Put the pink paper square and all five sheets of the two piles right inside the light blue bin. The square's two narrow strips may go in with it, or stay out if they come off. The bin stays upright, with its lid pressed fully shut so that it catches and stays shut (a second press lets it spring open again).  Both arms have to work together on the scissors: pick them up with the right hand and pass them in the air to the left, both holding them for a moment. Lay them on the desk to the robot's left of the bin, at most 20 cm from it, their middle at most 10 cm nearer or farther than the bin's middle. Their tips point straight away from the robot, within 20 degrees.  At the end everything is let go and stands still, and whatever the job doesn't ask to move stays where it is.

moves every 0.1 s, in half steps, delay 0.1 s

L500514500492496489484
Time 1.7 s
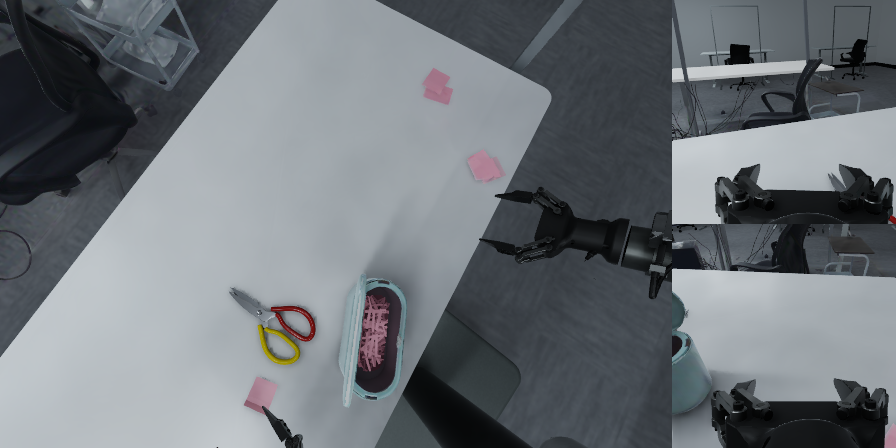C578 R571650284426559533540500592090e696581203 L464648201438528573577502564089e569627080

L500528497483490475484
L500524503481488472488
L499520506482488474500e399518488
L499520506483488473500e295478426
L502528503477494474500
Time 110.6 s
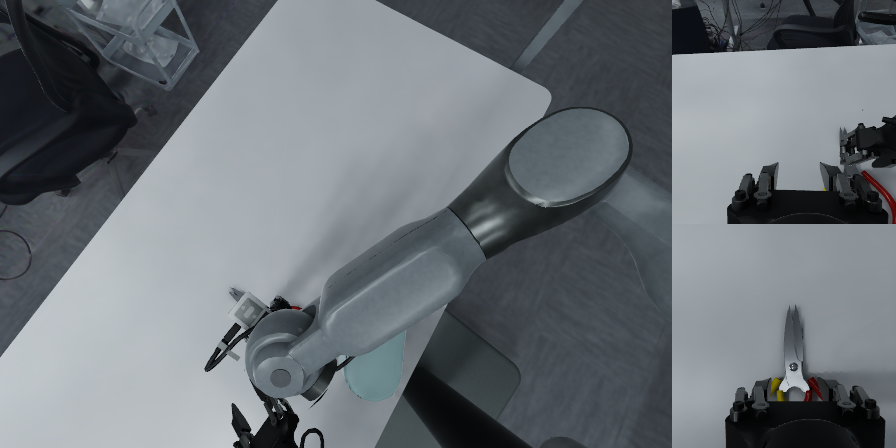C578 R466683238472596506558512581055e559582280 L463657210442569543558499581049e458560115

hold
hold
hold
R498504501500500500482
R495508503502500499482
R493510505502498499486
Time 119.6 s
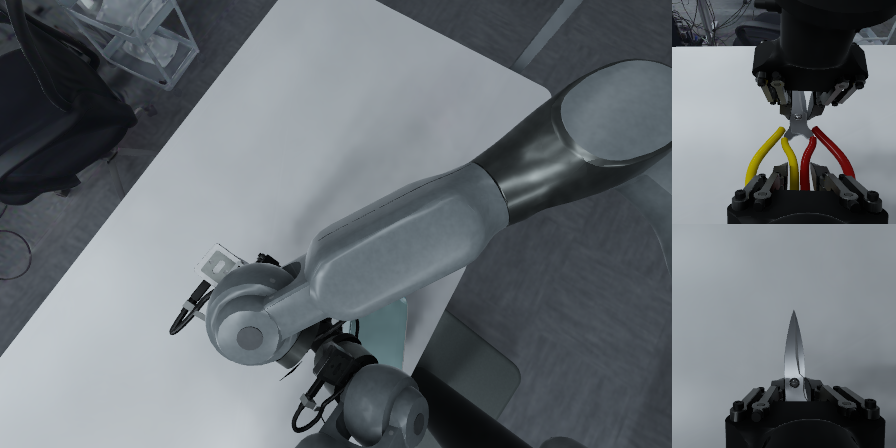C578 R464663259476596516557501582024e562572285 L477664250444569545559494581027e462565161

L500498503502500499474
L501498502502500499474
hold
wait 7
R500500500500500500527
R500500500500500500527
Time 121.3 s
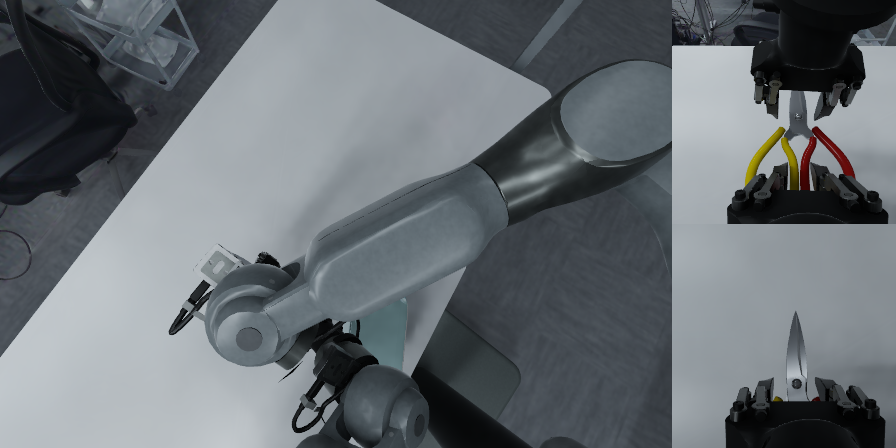C578 R464662259476596517558500582050e562571285 L478664251445569546559493581027e462565161

hold
R509472496
R520442493
R515430494
R524454517 L496506473498502501490
R535478536 L493512444
R546490551 L496516427497500500490
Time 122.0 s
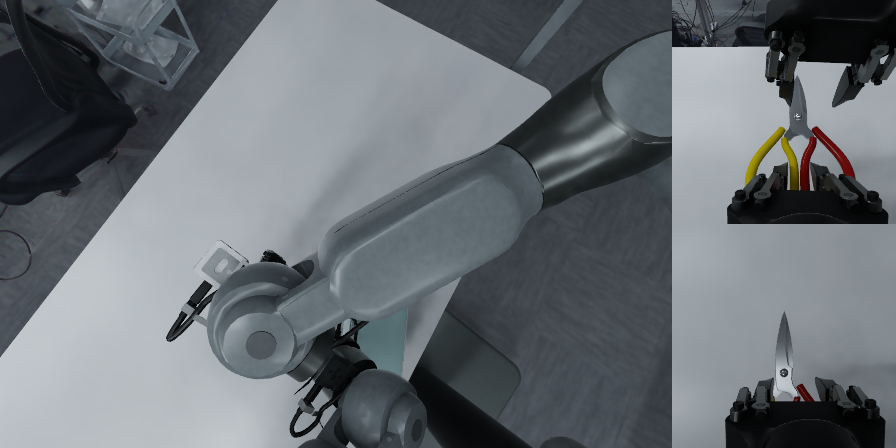C578 R469652259476596517558500582050e566567288 L476665247444569546559494580027e461565159

R544492552e553474531 L501514431
R544494552e554472528 L499512432497502500490e488510440
R545492554 L497514429e487514433
R545494554 L501516428496500498490
R544494552 L502516430
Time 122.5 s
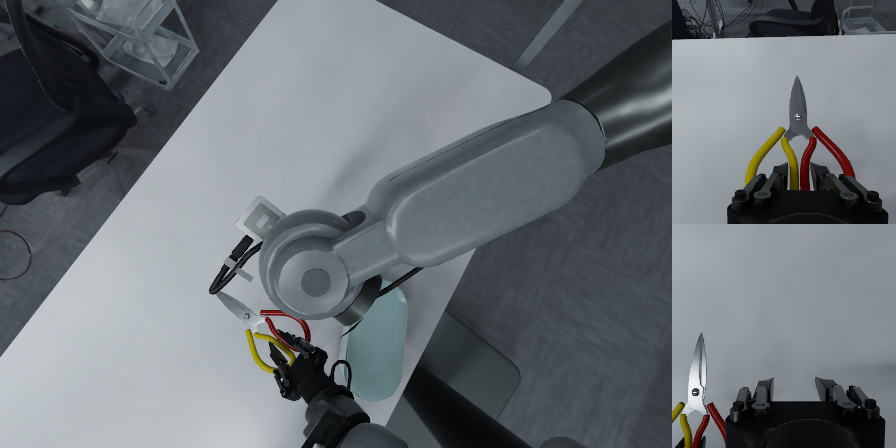C578 R479651271476596516558500582050e578563294 L474668230444570545559496580027e458566145

R544494552 L502516430498502497490
R546494551e557478519 L502518430e497514429
R529496534e537478511 L512518433497502500490e500524437
R511496516 L523526432
L536528440
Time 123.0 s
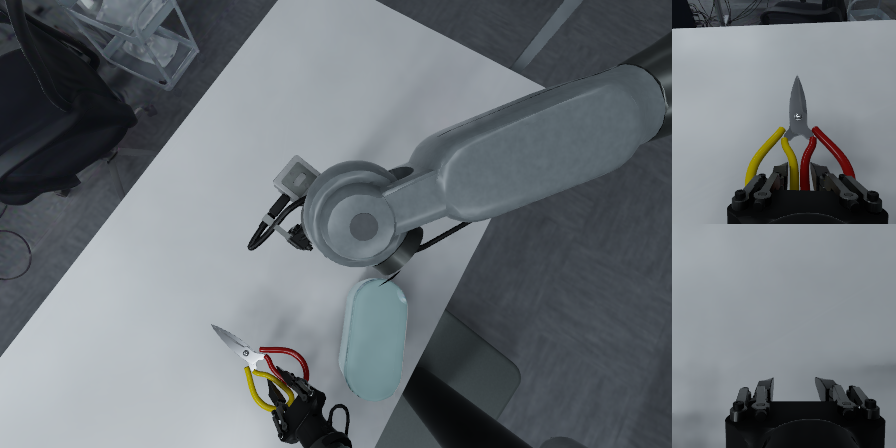C578 R488650281476596517558500581050e589560298 L473672214444571544560498580027e457568131

L540532442496500498490
L550532450e508552477
L555532457496502498490e513564474
L557534460
L551528469
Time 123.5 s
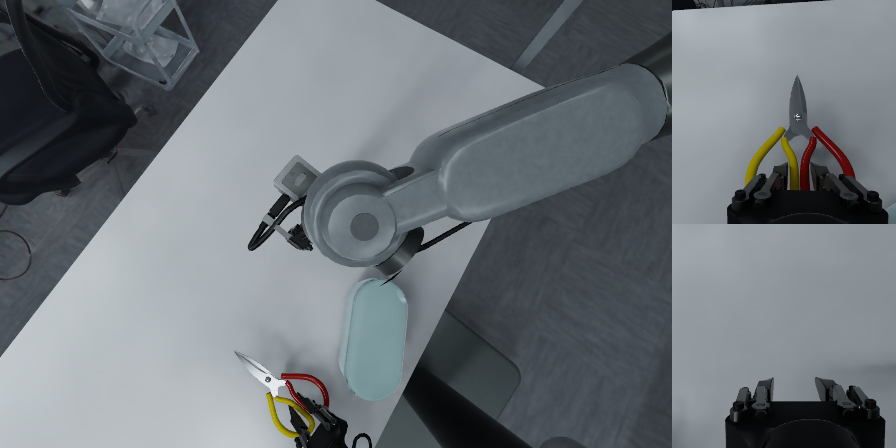C578 R488650281476596517558500582050e589559298 L484680200445572542561500580027e459579125

L539520475e514546478
Re500488500 L531522481e516548467
Re500486500 L522522487499500498490
L520520491
L515516494e516534477
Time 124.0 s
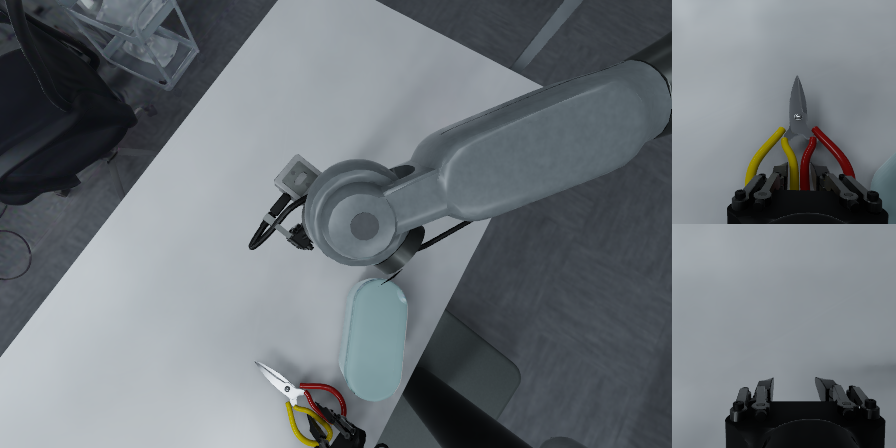C578 R488650281476596517558500582050e589558298 L492686195445572542561500579027e462588122

L514514492e519536467
L510512493
L507506500
L503506500e512518482
L502508503e514522475
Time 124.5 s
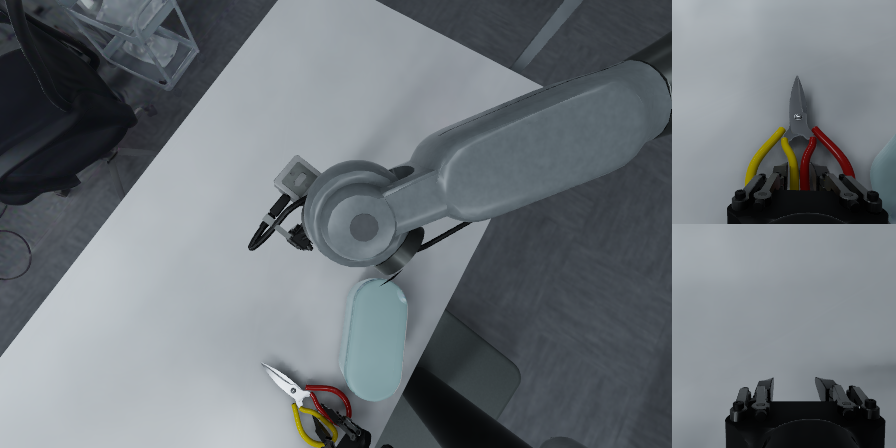C578 R488650281476596517558500582050e589558298 L494688193446573542561500579027e464593118

L501512502
L501510504
L500506503500500500516
L501502504500500500516e506510491
L502500503502500499514e506508491
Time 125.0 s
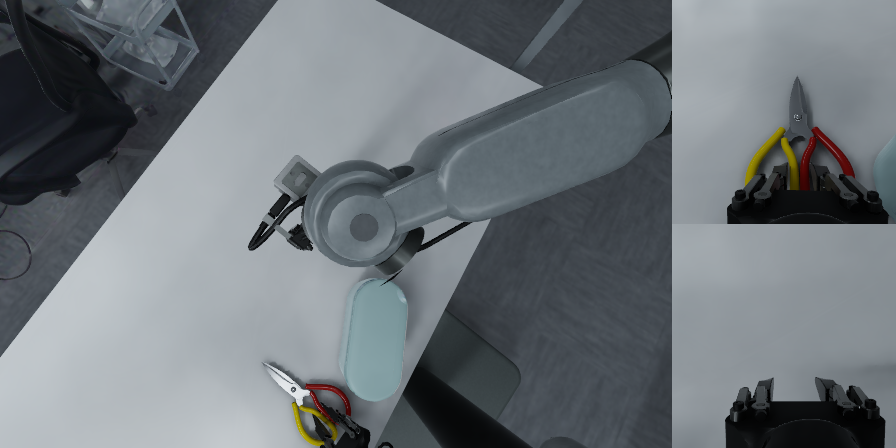C578 R488650281476596517558500582050e589558298 L494691194445573542561501579032e466596115

hold
hold
hold
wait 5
L505468497
L511436492
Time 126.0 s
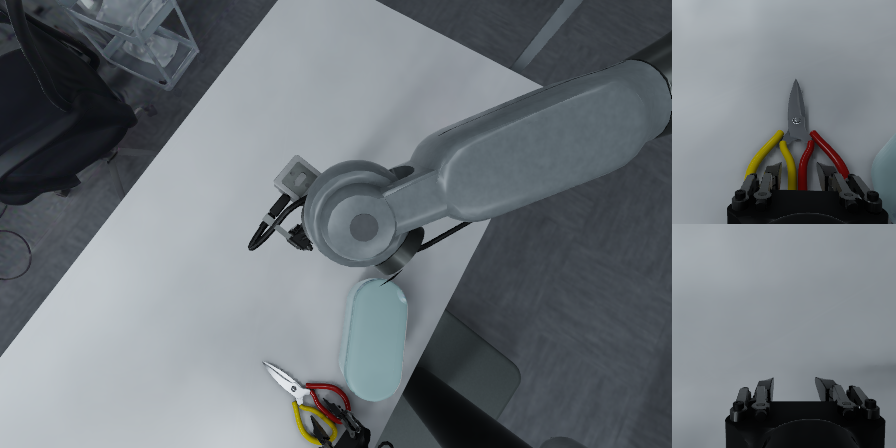C578 R488650281476596517558500582050e589558298 L494691194446573542561500579041e467597114

L487418485498500497518
L461416479494500492518e502428408
L431412475494498492513e516410379
L424412475496498491500
L449444490
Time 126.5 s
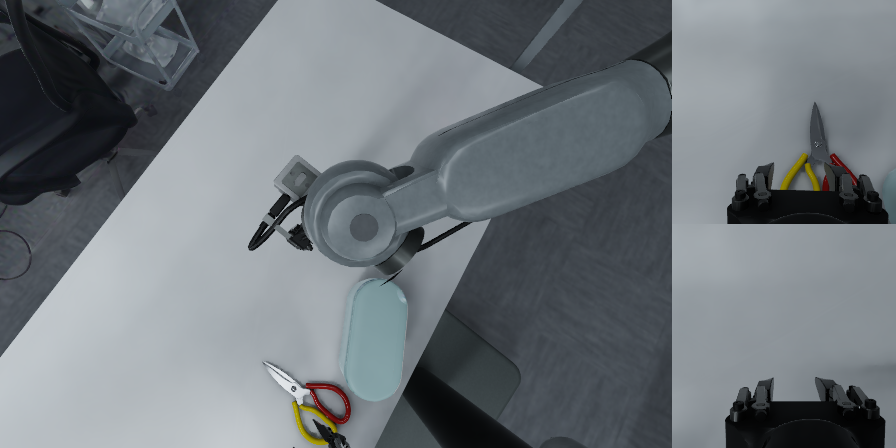C578 R488650281476596517558500582050e589558298 L486672187450578537561501579059e467582097

L478474503
L501496502
hold
hold
hold
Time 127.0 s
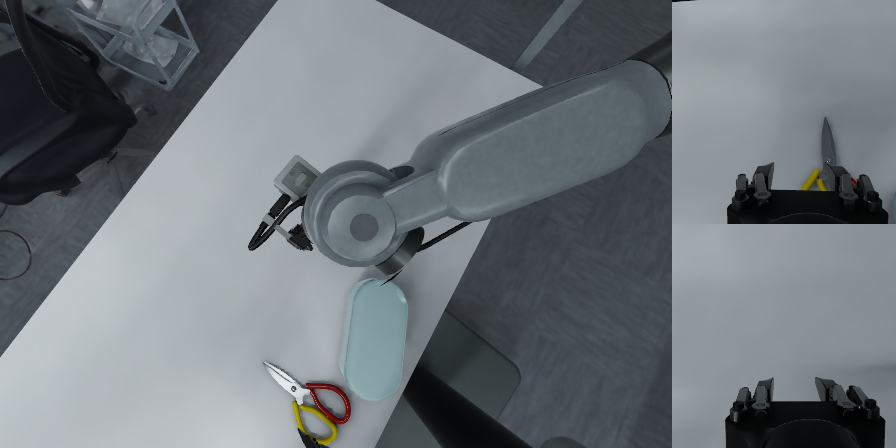C578 R488650281476596517558500582050e589558298 L482667186451579537561500580059e469575089

hold
hold
hold
hold
hold
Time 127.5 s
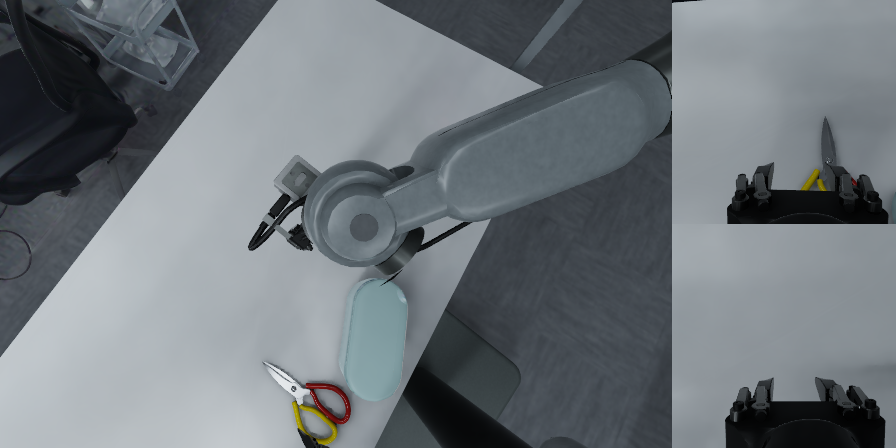C578 R488650281476596517558500582050e589558298 L482667186451579537561500579059e469575089

hold
hold
hold
hold
hold
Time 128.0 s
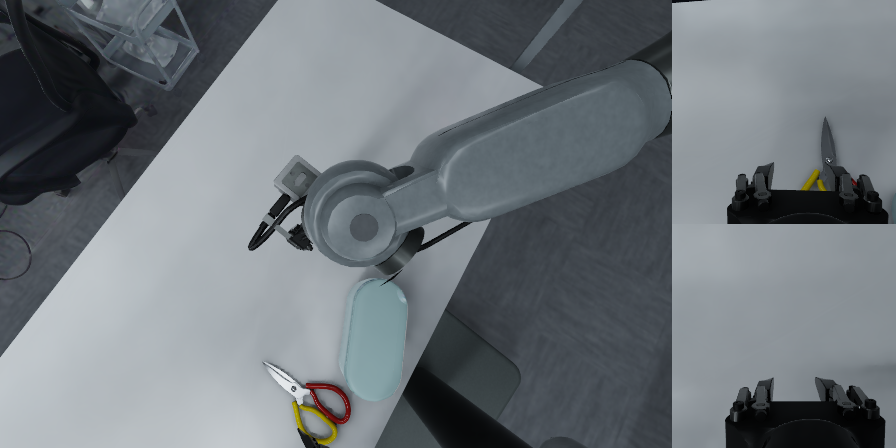C578 R488650281476596517558500582050e589558298 L482667186451579537561500579059e469575089

done
